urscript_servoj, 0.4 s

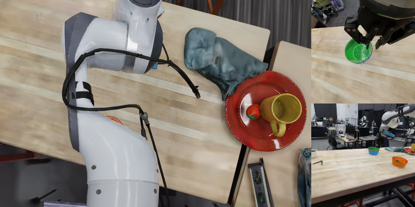R joints -33 27 33 -88 0 111 -2, 674 -20 71, 0 24 -97, -2 -97 -24, 32. Camera 455 -133 823, 5 0 -100, 5 -100 0
servoj([-0.5704, 0.4626, 0.5675, -1.5358, -0.0055, 1.9358, -0.0323])
rq_move(163)

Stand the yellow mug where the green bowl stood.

servoj([-0.5640, 0.4532, 0.5607, -1.5401, -0.0024, 1.9347, -0.0339])
rq_move(162)
